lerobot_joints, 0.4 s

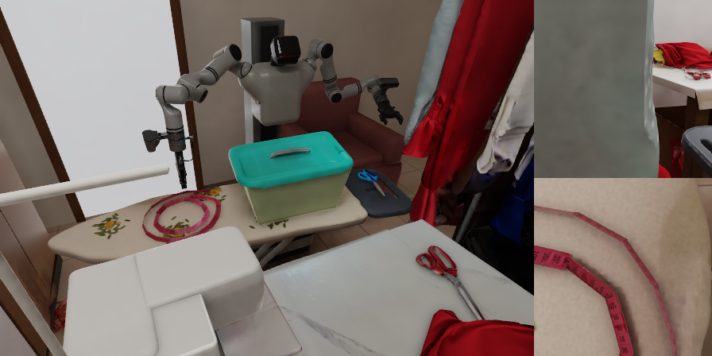R joints 38 74 -59 -37 -150 -102 237, 335 -527 23, 2 -2 -100, -100 -2 -2, 29. L joints 4 -110 18 79 93 97 -100, 335 424 119, 91 -34 -24, -35 -94 0, 62. Camera 1328 -604 644, -78 32 -53, 38 92 0
{"right_j1.pos": 38.0, "right_j2.pos": 74.5, "right_j3.pos": -59.1, "right_j4.pos": -37.5, "right_j5.pos": -149.8, "right_j6.pos": -101.5, "right_j7.pos": 236.8, "right_grip.pos": 47, "left_j1.pos": 3.7, "left_j2.pos": -109.8, "left_j3.pos": 18.0, "left_j4.pos": 78.9, "left_j5.pos": 92.6, "left_j6.pos": 97.1, "left_j7.pos": -100.3, "left_grip.pos": 100}

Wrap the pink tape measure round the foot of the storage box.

{"right_j1.pos": 38.8, "right_j2.pos": 74.0, "right_j3.pos": -59.5, "right_j4.pos": -33.5, "right_j5.pos": -150.1, "right_j6.pos": -98.8, "right_j7.pos": 235.2, "right_grip.pos": 45, "left_j1.pos": 3.7, "left_j2.pos": -109.8, "left_j3.pos": 18.0, "left_j4.pos": 78.9, "left_j5.pos": 92.6, "left_j6.pos": 97.1, "left_j7.pos": -100.3, "left_grip.pos": 100}
